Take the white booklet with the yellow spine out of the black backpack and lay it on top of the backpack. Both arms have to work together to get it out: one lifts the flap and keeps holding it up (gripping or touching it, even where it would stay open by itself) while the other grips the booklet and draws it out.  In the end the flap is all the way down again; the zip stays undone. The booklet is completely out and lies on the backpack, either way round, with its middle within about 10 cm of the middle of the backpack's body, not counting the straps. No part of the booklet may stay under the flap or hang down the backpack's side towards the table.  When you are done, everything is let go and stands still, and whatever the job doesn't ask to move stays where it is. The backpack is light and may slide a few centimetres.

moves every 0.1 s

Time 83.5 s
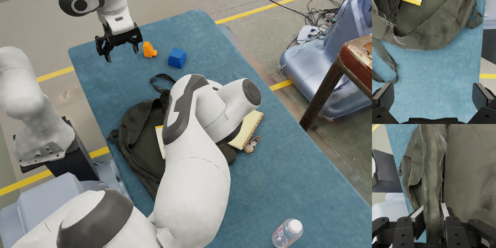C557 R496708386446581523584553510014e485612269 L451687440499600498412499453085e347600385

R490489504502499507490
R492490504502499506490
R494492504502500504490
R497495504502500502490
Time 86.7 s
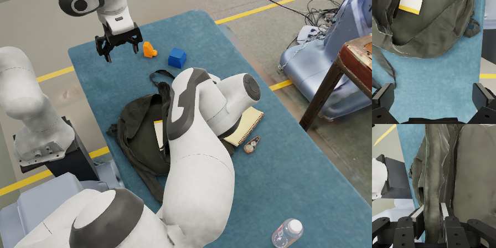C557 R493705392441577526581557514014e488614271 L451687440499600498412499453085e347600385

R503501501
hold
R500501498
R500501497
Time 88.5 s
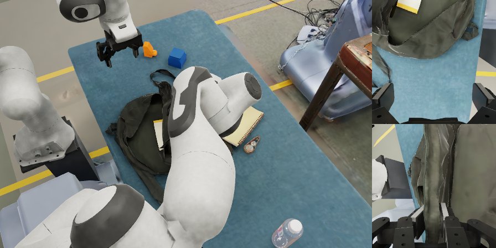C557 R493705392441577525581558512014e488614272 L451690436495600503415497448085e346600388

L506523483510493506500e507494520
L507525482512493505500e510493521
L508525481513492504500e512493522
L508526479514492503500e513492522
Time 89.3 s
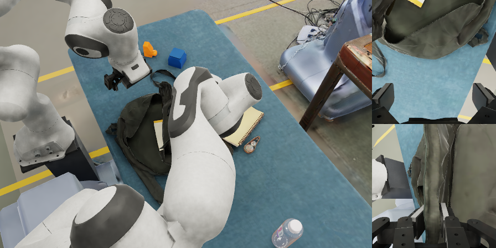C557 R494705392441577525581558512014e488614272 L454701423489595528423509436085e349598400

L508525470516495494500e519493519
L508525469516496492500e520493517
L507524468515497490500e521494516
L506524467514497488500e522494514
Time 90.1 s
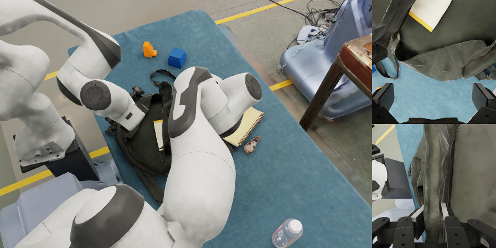C557 R494705392441577525581558512014e488614272 L457711404508585552434544438085e358595409

L500521464506501484500e523495504
L498520464504502484500e523495502
L497520465503502484500e522496501
L496519466502503485500e521496499
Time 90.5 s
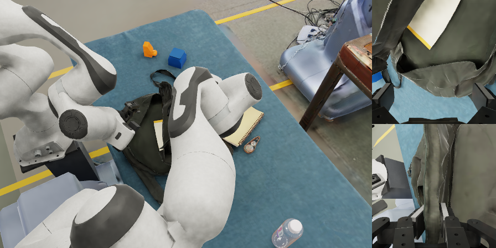C557 R494705392441577525581558512014e488614272 L457715395521581555441555441085e362594411

L494518468501503486500e520496498
L494517470499504487500e518497497
L493516473499504488500e517497496
L493515476498503489500e515497495
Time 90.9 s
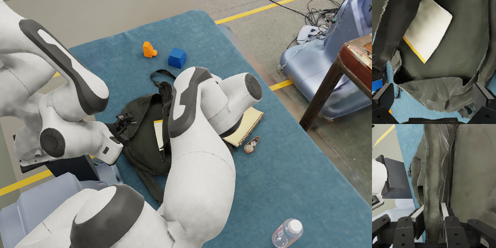C557 R494705392441577525581558512014e488614272 L455719385535577554448564443085e366594411

L493514480498503491500e514498495
L494513483498502493500e512498494
L495511487499502494500e511498494
L497510491499502496500e509498494
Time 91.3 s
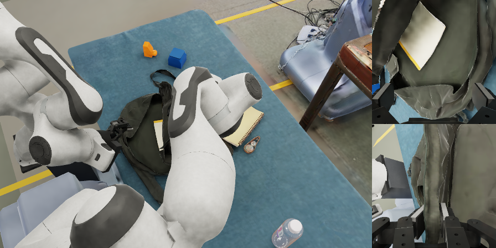C557 R494705392441577525581558512014e488614272 L454721380541575552452566443085e368593411

L498508494e508498494
L498507496
L499506498
L499506498
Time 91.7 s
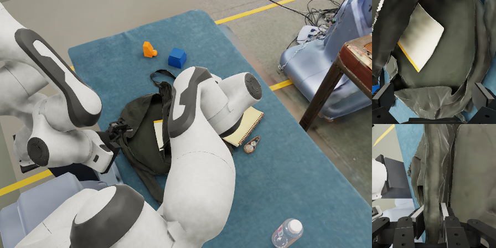C557 R494705392441577525581558512014e488614272 L454721379542575551452566443085e368593411

L499506498
L498506498
L498505499
L499503499
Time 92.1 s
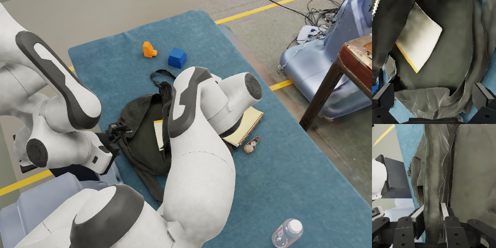C557 R494705392441577525581558512014e488614272 L453723379543574551452567443085e369593411

hold
hold
L502498500
L502498500
L502498500
L501498500
L501498500
L501498500
L501498500
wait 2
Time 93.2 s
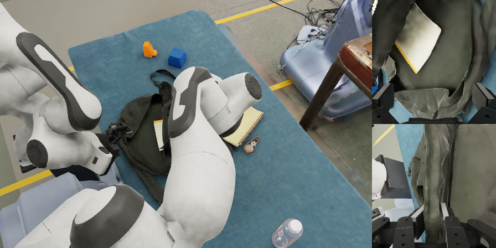C557 R494705392441577525581558512014e488614272 L453723379543574551452567443085e370593410

hold
hold
R498501500 L507506501501502500489
R496502500 L514513501501504499489
R495503500 L524524502502507499470
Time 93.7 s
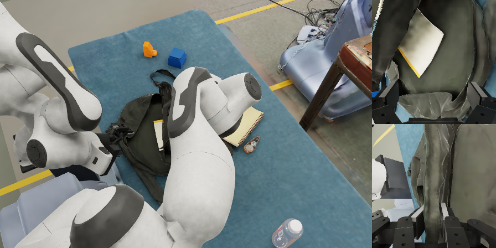C557 R493706392441577525581558512014e488614272 L456723379547573550452568446075e371593409

R494503500 L529535503502508499480
R495502500 L524534503502506501481
R496501500 L526538502502506502476
R498500500 L530539500502507502482
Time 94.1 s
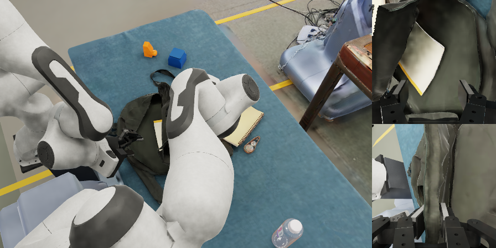C557 R492706392441577525581557512014e488614272 L463730379554571546449571452049e380592401

L526532500502506501482
L527535502502506501475
L528536502502506501482
L524531502501505501482
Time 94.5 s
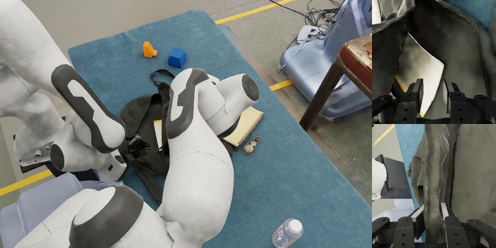C557 R492706392441577525581557512014e488614272 L470738380558569543446573458021e393594393

L522531505501502501500
L519528507
L517525508
L514521507500500501500
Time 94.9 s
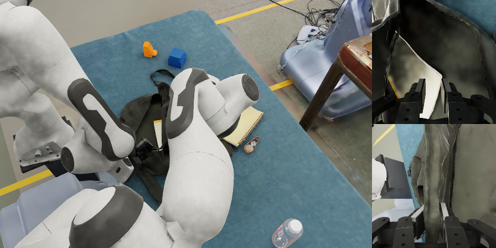C557 R492706392441577525581557512014e488614272 L475744381559568543445573460019e402597389

L511519507
L508517505
L507517505
L506515504
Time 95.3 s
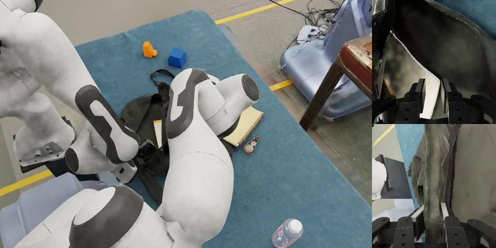C557 R492706392441577525581557512014e488614272 L477747382560568543445574460019e406598386

L505515504
L504515504
L504515503
L503513503
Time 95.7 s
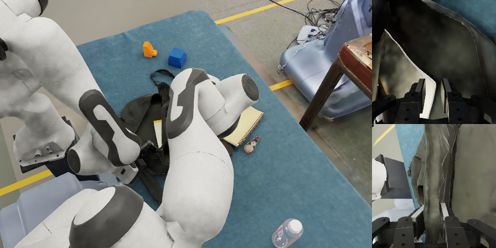C557 R492706392441577525581557512014e488614272 L477749382560568543445573460019e408600385

L503510503
L503508503
L503506503
L503505503
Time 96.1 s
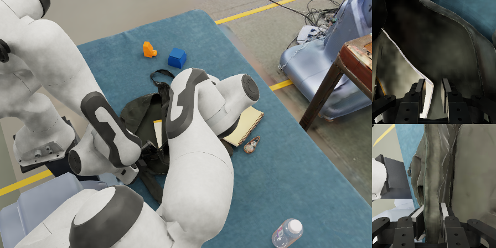C557 R492706392441577525581557512014e488614272 L477750382560568543445573460019e410600384

L503505503
L503505503
L502505502
L501503501
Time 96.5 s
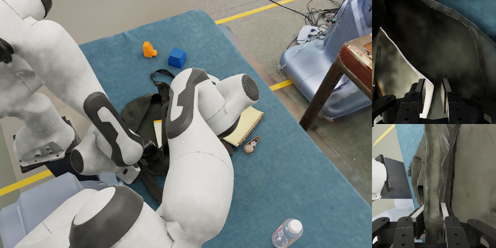C557 R492706392441577525581557512014e488614272 L478751383559569543445573459019e411601384

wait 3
L500501499
L500503499
L500503499
L500503499
L500503499
L500503499
L500503499
L500503499
L500503499
L500503499
L500503499
L500503499
L500503499
L500503499
L500503499
L500500500
L500498501
L501498503
L503498505
L504498507
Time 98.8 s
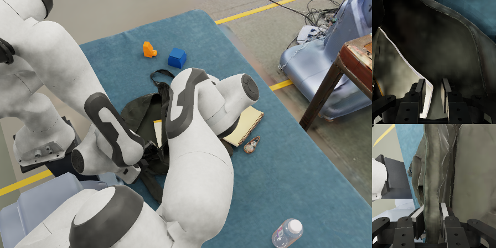C557 R492706392441577525581558512014e488614272 L478752383559569543445573460019e411601384

L505498509
L505498509
L504498509
L502498505
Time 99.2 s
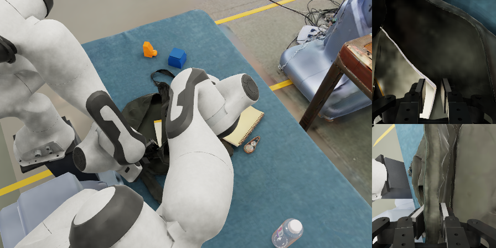C557 R492706392441577525581558512014e488614272 L480752384559569542445573459019e411601384

L501498504
L501498504
L501498504
L501498504
L500499503
hold
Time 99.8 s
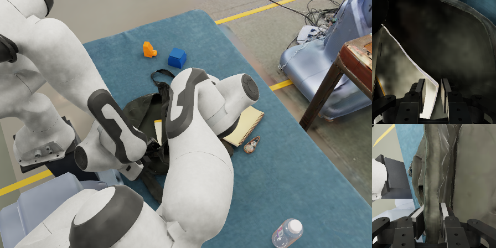C557 R492706392441577525581558512014e488614272 L480751386558569543445573458019e412601385

L499499498
L499499497
L499499497
L499499497
L499499497
L499499497
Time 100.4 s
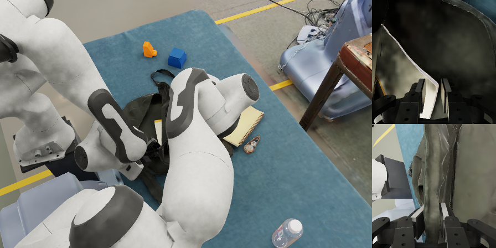C557 R492706392441577525581558512014e488614272 L480751386558569543445573459019e412601385

L499499498
L499499498
L499499498
hold
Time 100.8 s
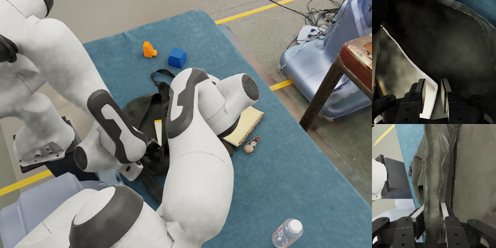C557 R492706392441577525581558512014e488614272 L480752386559569543444573460019e412601385

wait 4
L500498502501499498500
L501498502500498497500
L503496504501496493500
L504496504500495490500
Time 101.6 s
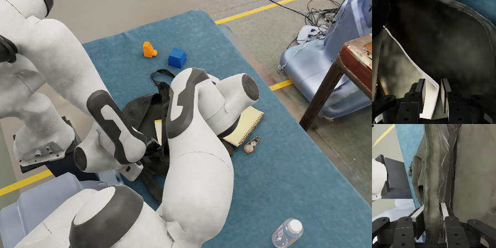C557 R492706392441577525581558512014e488614272 L481751386560567544447574459019e411601384

R499501500 L504495505500492484500
R498501500 L504496506500491480500
R497501500 L505497507501492482500
R497501499 L506500508501494486500
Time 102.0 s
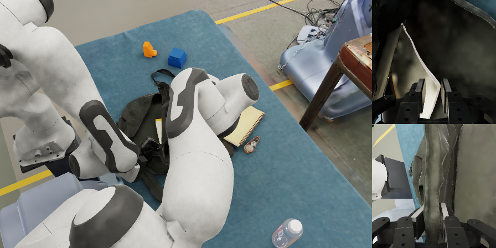C557 R492706392441577525581558512014e488614272 L481749386567557548461581456019e411602382

R496501499 L508502509501495491500
R495501499 L510502510501496494500
R495501499 L512502511501497495500
R494501499 L513502512501497496500
